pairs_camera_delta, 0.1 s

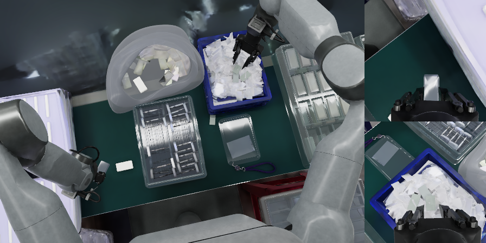R 197 -197 1149, -18 47 86, -84 -53 11, 33. L -299 191 1182, 0 21 98, -91 -40 8, 31. Camera 1231, 0 -20 -98

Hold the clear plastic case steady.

R: position x=-1 y=+0 z=-2 rotation rx=+0.1 ry=-0.4 rz=+0.1 grip=+1 | L: position x=-2 y=-5 z=+1 rotation rx=-0.1 ry=+2.9 rz=+15.0 grip=-12
